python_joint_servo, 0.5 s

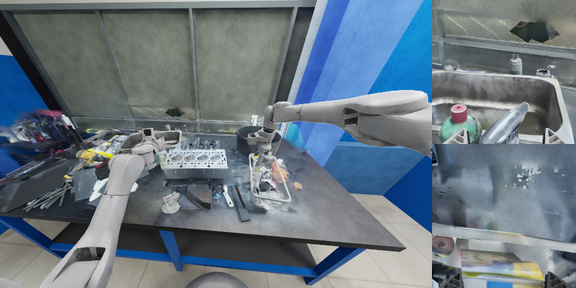R joints 52 -35 -117 -68 25 -27 61, 688 -252 179, 20 0 -98, 98 0 20, 66. L joints 40 18 -5 -121 -36 55 37, 715 394 294, 90 32 -30, 33 -94 0, 60. Base. Camera 51 26 665, 86 -1 -50, 0 -100 2
right.servo_j([0.900, -0.612, -2.045, -1.184, 0.438, -0.478, 1.071])
right.gripper.move(0.066)
left.servo_j([0.707, 0.316, -0.082, -2.115, -0.628, 0.961, 0.638])
left.gripper.move(0.060)
base.move(0.000, 0.000, 0.000)

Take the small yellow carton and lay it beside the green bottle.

right.servo_j([1.067, -0.622, -2.106, -1.228, 0.484, -0.494, 1.164])
right.gripper.move(0.062)
